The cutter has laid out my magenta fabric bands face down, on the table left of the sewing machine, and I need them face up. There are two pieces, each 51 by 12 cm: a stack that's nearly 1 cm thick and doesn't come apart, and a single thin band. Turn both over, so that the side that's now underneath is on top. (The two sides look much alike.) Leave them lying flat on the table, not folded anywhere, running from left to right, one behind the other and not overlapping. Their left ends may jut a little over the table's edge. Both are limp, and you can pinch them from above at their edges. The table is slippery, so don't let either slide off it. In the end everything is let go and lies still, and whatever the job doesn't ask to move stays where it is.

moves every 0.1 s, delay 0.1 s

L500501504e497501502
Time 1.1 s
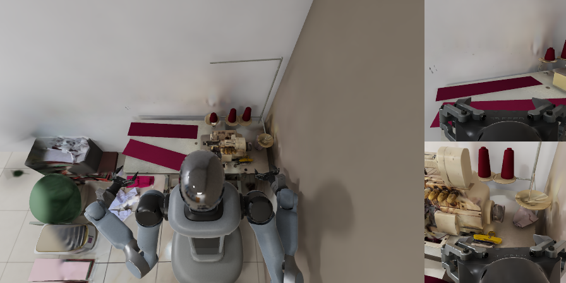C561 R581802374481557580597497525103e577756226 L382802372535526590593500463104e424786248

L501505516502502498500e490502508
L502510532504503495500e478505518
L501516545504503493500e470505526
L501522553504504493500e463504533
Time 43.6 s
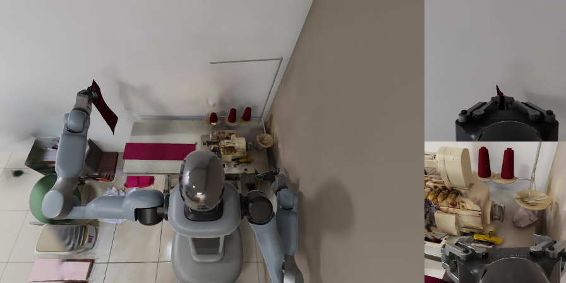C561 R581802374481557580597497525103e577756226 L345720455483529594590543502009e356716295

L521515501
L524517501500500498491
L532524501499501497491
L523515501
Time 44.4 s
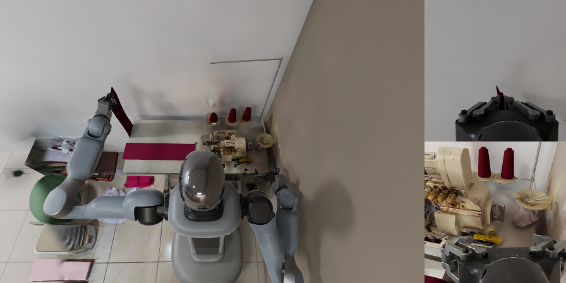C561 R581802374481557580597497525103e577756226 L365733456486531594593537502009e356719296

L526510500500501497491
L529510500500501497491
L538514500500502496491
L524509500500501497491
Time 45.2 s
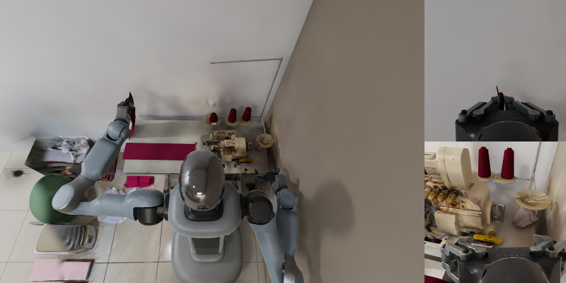C561 R581802374481557580597497525103e577756226 L387743456490532594596528501009e358728303

L524510501500501497491
L525515502500500497491
L533521502500501496491
L522513501e502504509
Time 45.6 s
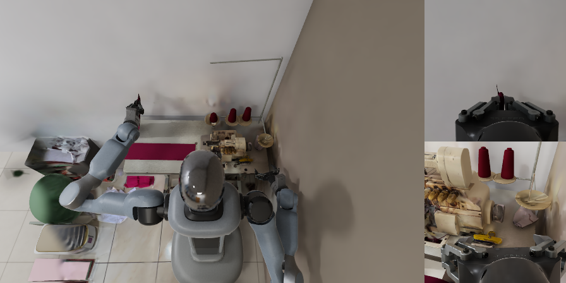C561 R581802374481557580597497525103e577756226 L399750457492533594597524500009e360734308

L520515502499501498491e502502509
L520517504500501497491
L526524504499501496491
L516518503
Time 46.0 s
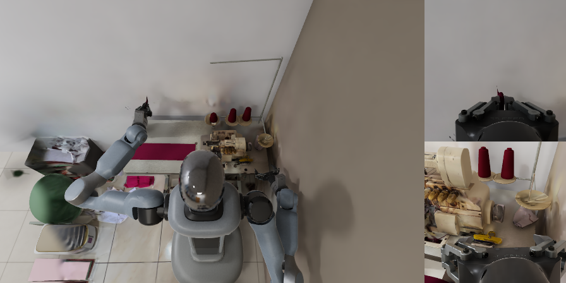C561 R581802374481557580597497525103e577756226 L407757458494534594598520499009e361738312

L516517503499500498491
L518521504499500497491
L525528505499500497491e509512514
L515518504e505504511
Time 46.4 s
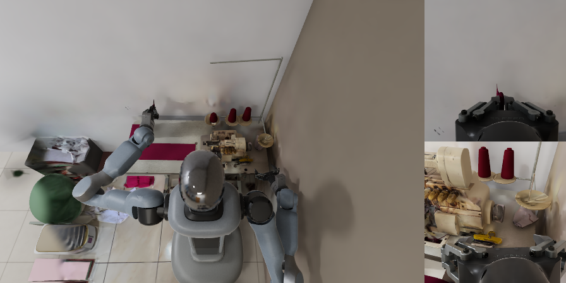C561 R581802374481557580597497525103e577756226 L415766460495536593599516498009e365744316

L516516504499500498491
L518518505499500497491
L525526505499501496491
L514518503
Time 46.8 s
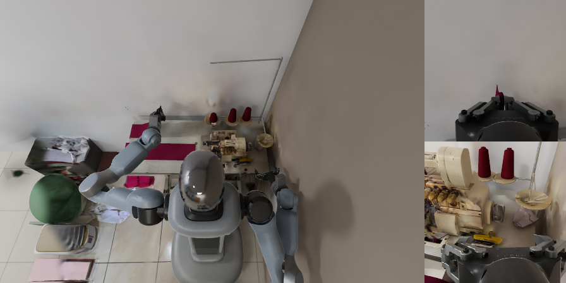C561 R581802374481557580597497525103e577756226 L424774462498537593599512497009e368749321

L514519503499499498491
L518521504499499497491
L526528503498500497491
L514519503
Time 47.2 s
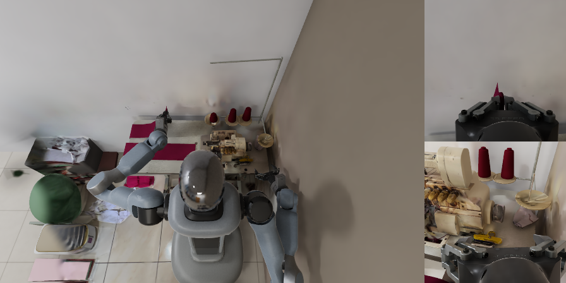C561 R581802374481557580597497525103e577756226 L433784463499539592600509497009e373755325

L515519503499500498491e508507508
L517522503499500497491e510510508
L523527503498500496491
L514519502
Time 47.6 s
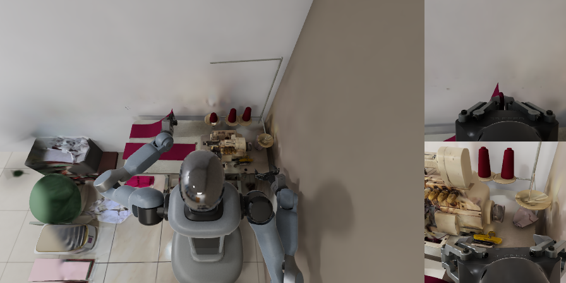C561 R581802374481557580597497525103e577756226 L440792464501541591600504497009e377760328

L513520501499500498491
L516524502500500497491
L522531501499500497491
L513522501
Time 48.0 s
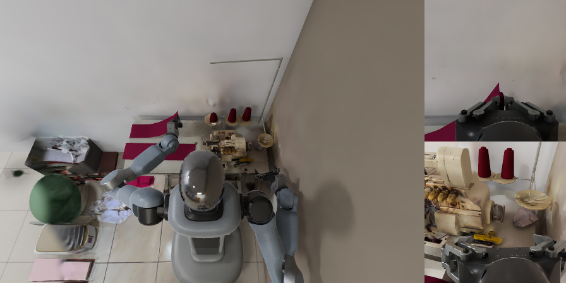C561 R581802374481557580597497525103e577756226 L448803464503542591600500497009e383766330

L512520501499499498491
L515524502500499497492
L522531499499500497492
L513522500
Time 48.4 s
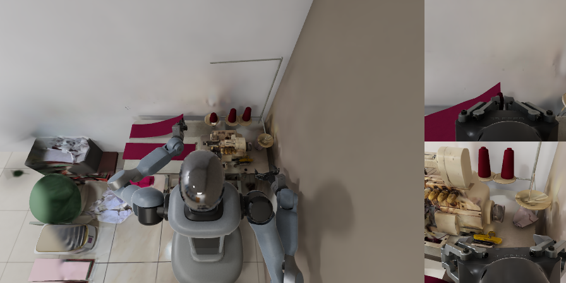C561 R581802374481557580597497525103e577756226 L455811464504543590600497497009e388770332

L513520501500500498492
L516524501500500497491
L520531498499500497491
L513522499
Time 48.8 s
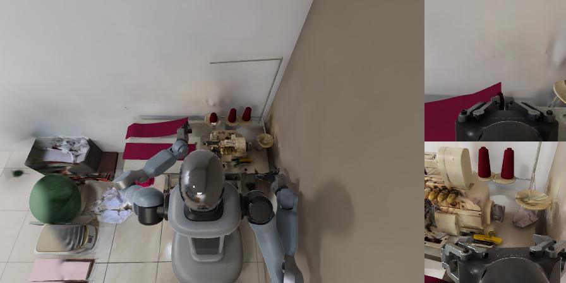C561 R581802374481557580597497525103e577756226 L463821464506543590600493497009e394775333

L510518500500500498491
L509515501
L509515500500500499491
L508512500
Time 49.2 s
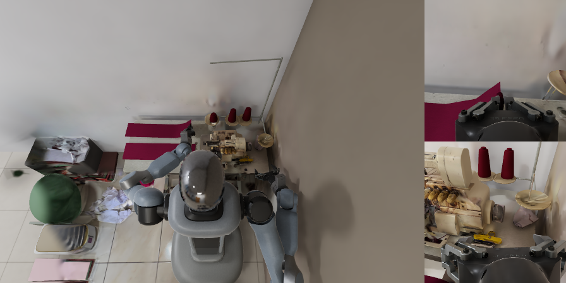C561 R581802374481557580597497525103e577756226 L467827464507542590600491497009e398778333

L505510500500499499492
L504508500
L504507500
L503506501500500499492
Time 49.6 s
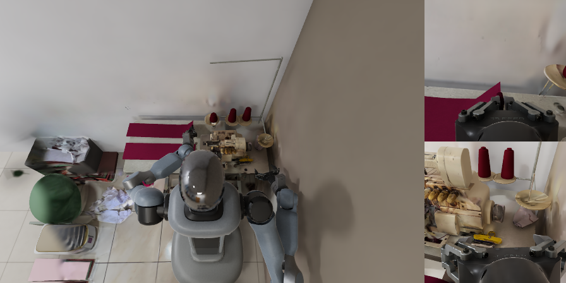C561 R581802374481557580597497525103e577756226 L469830464507542590599489497009e401779333

L503506501
L503507501
L503505500
L501503500
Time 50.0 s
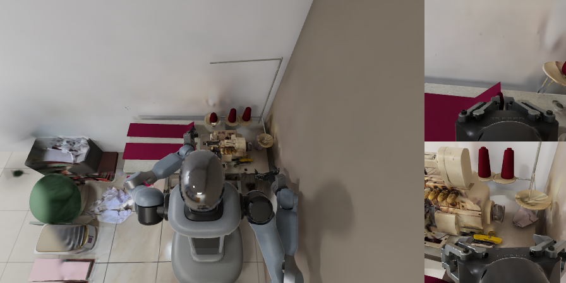C561 R581802374481557580597497525103e577756226 L471832464507543590599489497009e402780334

hold
hold
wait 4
L499496500500500499514
L499492500500500499512
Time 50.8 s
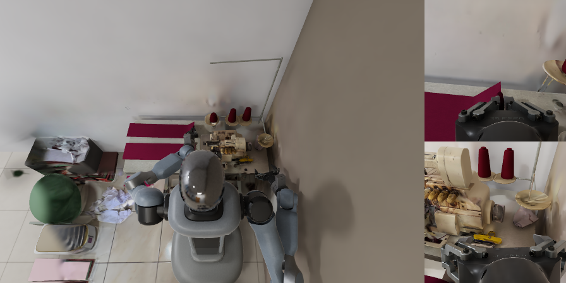C561 R581802374481557580597497525103e577756226 L470832464507543590599488497010e402780334

L495474500500500500509
L493457500
L484444500501500492500
L478445497501501484500
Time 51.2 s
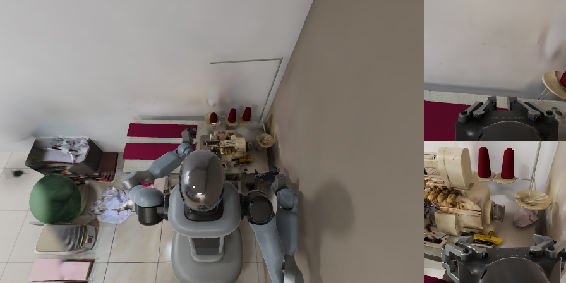C561 R581802374481557580597497525103e577756226 L465816463511542590598481497019e393775330

L468449495501500483500
L470449493501500482500
L484468496500500490500
L495488499
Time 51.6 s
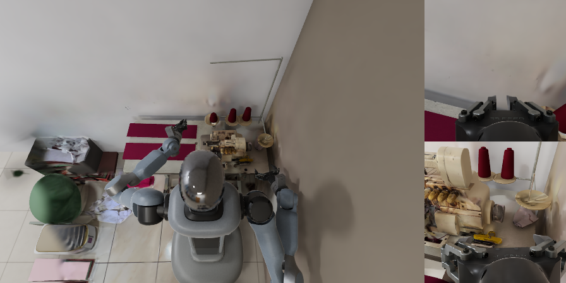C561 R581802374481557580597497525103e577756226 L454801462517539591593463498019e384770325

L505499498
hold
hold
hold
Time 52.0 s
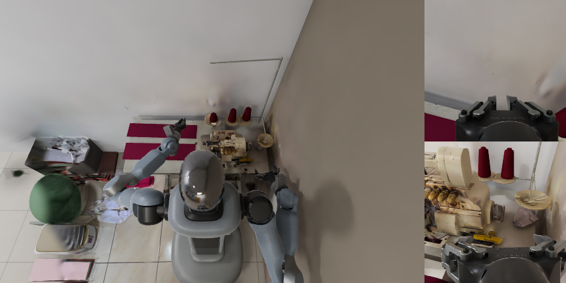C561 R581802374481557580597497525103e577756226 L456801462518539590593463498019e383770324

hold
hold
hold
hold
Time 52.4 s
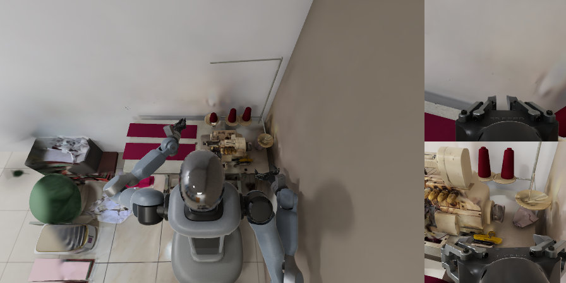C561 R581802374481557580597497525103e577756226 L456801461518539590593463498019e383770324

hold
hold
hold
hold
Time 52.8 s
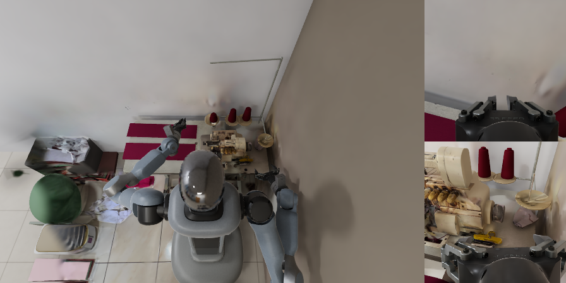C561 R581802374481557580597497525103e577756226 L456801461518539590593463498019e383770324

hold
hold
hold
hold
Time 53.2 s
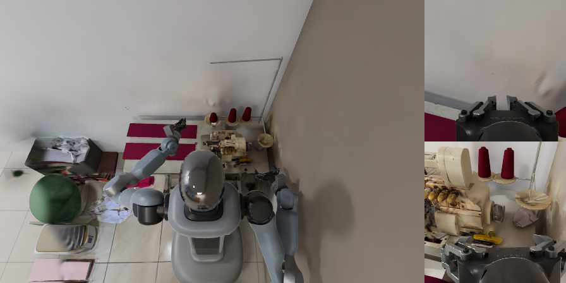C561 R581802374481557580597497525103e577756226 L456801461518539590593463498019e383770324

done
